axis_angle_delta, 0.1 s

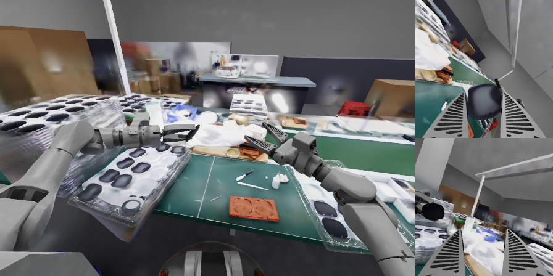R 345 -169 309, 79 60 13, 55 -78 29, 91. L 349 91 301, 29 -96 -7, -54 -22 81, 75. Base. Camera -236 24 613, 87 0 -50, 0 -100 0

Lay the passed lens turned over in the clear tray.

right position: -1.5 0.6 1.0; rotation: -0.10 -0.69 0.72 4.3; gripper: 9.2
left position: -1.4 -2.4 1.7; rotation: -0.89 0.26 -0.37 6.9; gripper: 6.3
base: 0.0 0.0 0.0
